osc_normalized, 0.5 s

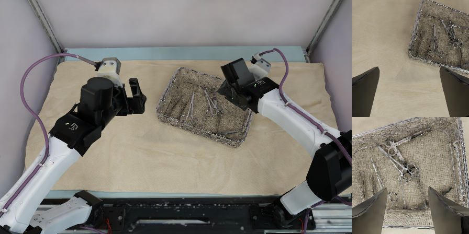R 371 -157 176, 70 -16 -70, -48 -82 -30, 57. L 293 173 271, 87 -24 -44, -15 -96 22, 83. Camera -174 27 934, 52 1 -86, 0 -100 -1

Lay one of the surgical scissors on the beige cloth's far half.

[0.226, 0.042, -0.188, 0.150, 0.207, -0.503, 0.00, 0.000, 0.000, 0.000, 0.000, 0.000, 0.000, -1.00]
